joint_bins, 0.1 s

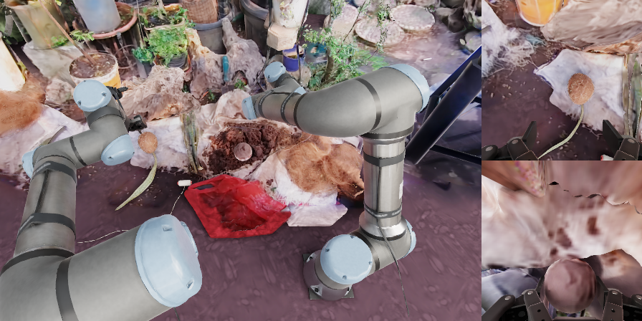R joints -68 -121 -98 -56 62 208, 656 -317 41, 11 -47 -88, 12 88 -46, 67. L joints -65 -68 -131 -48 88 4, 429 341 223, 37 13 -92, 34 -94 0, 87. Camera -176 -25 942, 56 -2 -83, -4 -100 -1

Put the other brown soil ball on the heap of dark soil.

131 130 130 123 127 132 80 128 128 128 128 128 128 255
